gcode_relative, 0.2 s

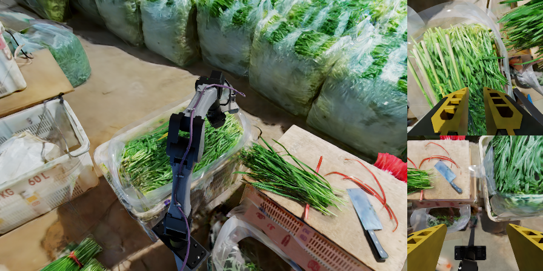R 277 -340 325, 47 -1 -88, 0 -100 0, 93. L 405 483 187, 31 8 -95, -38 -90 -20, 20. Camera -205 -4 929, 51 46 -73, 67 -74 0

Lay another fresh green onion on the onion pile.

T2 G91 G1 X-5.7 Y23.7 Z0.6 A0.3 B-0.5 C2.9 S21.1
